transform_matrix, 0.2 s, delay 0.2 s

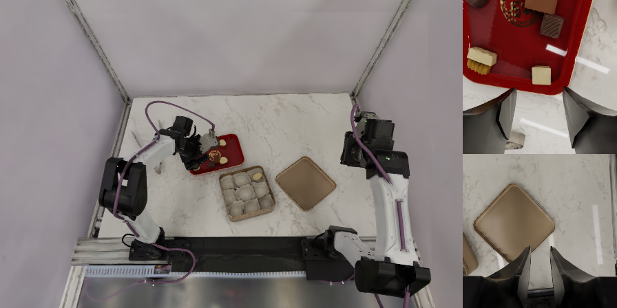R 247 -339 251, 66 -9 -75, -13 -99 0, 23. L 339 191 75, 24 -35 -91, -92 -37 -10, 55. Camera -164 13 974, 51 3 -86, 0 -100 -3
right matrix: 0.739 -0.132 0.661 0.247 -0.097 -0.991 -0.089 -0.339 0.667 0.002 -0.745 0.251; gripper: 0.023
left matrix: 0.306 -0.922 0.239 0.339 -0.860 -0.375 -0.346 0.191 0.409 -0.100 -0.907 0.075; gripper: 0.055

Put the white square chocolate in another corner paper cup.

right matrix: 0.738 -0.132 0.662 0.247 -0.097 -0.991 -0.089 -0.339 0.668 0.002 -0.744 0.251
left matrix: 0.336 -0.927 0.166 0.341 -0.869 -0.373 -0.326 0.191 0.364 -0.035 -0.931 0.045; gripper: 0.044
